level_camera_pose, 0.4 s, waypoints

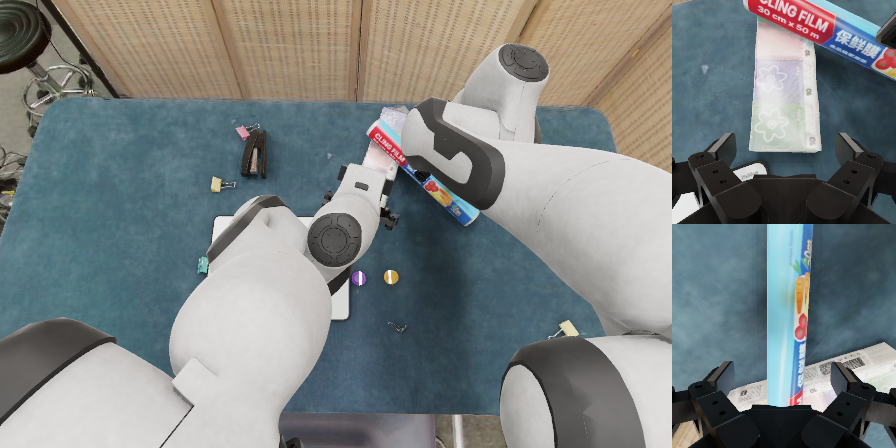R 202 738 419, -12 99 11, -67 0 -74, 85. L 58 763 333, 18 84 51, 94 0 -34, 85. Camera 839, 0 93 36, 100 0 0
R550684355488599511433500426085 L514691333518584551594500466085

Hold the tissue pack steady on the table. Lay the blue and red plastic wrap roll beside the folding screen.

R550687355 L515693335518584551594500466085
